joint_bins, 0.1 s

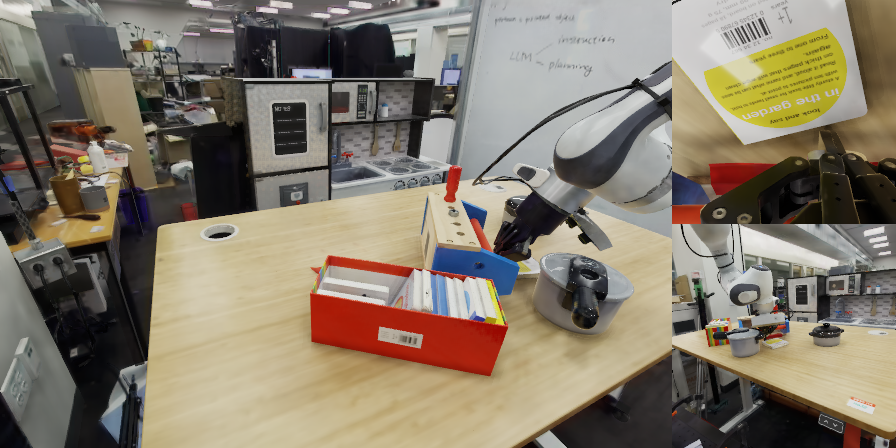R joints -33 15 38 -137 34 167 -76, 571 63 20, 30 30 -91, -71 70 0, 1. Camera 249 639 392, 77 -46 -45, -51 -86 2

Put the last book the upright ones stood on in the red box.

128 128 128 128 128 128 128 1
